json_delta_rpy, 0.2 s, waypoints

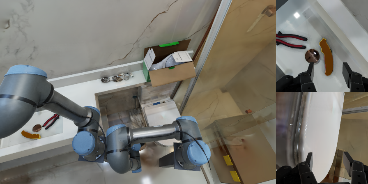R 199 -105 -391, 57 -72 -41, 30 -28 91, 53. L 70 829 107, -5 -18 -98, -94 34 -1, 49. Camera -113 24 1046, 48 2 -88, 8 -100 2

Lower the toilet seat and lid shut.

{"done": true}
